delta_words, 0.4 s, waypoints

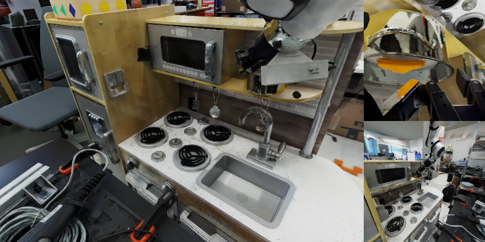R 176 197 561, -14 67 73, -98 -1 -18, 28. Camera 509, -3 54 84, 100 5 0

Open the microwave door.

R left 42 up 43 near 62 tipnear 7 cw 6 tipright 1 close 1
